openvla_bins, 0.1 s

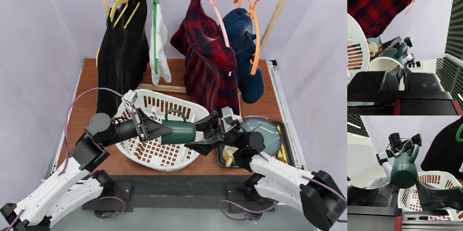R 52 65 708, -93 -23 -30, -1 -77 64, 68. L -22 39 656, 93 -32 17, 8 -29 -95, 6. Camera 965, 1 -48 -88

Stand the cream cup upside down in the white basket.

128 128 128 128 128 128 80 128 128 127 128 128 128 0
